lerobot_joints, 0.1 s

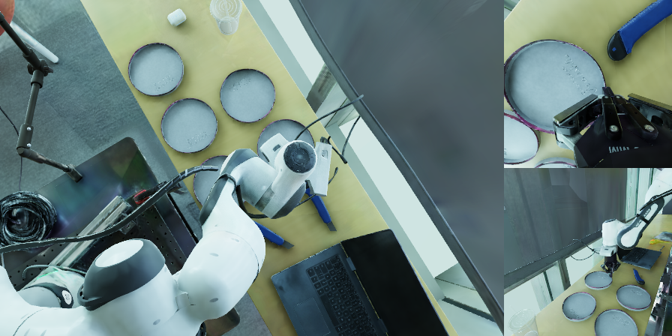R joints -25 61 27 -94 -41 143 -120, 647 10 39, -1 1 -100, -59 -81 0, 3. Camera 500 -61 1185, 7 12 -99, 87 -49 0
{"j1.pos": -25.0, "j2.pos": 60.9, "j3.pos": 27.2, "j4.pos": -93.6, "j5.pos": -40.6, "j6.pos": 143.3, "j7.pos": -120.0, "grip.pos": 3}

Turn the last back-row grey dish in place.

{"j1.pos": -22.5, "j2.pos": 57.4, "j3.pos": 24.6, "j4.pos": -99.0, "j5.pos": -39.2, "j6.pos": 147.0, "j7.pos": -104.0, "grip.pos": 0}
